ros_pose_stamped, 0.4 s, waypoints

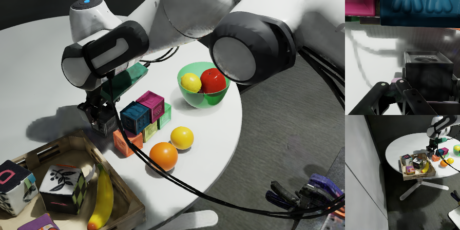R 751 -54 36, -1 0 -100, 0 100 0, 52. Camera 121 525 824, 42 -60 -68, -82 -57 0
pose: {position: {x: 0.7508, y: -0.0543, z: 0.0362}, orientation: {x: 0.000, y: -1.000, z: -0.001, w: 0.004}}
gripper: {position: 0.0524}

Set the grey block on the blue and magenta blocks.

pose: {position: {x: 0.7149, y: -0.0690, z: 0.1675}, orientation: {x: -0.006, y: -1.000, z: -0.001, w: 0.001}}
gripper: {position: 0.0137}
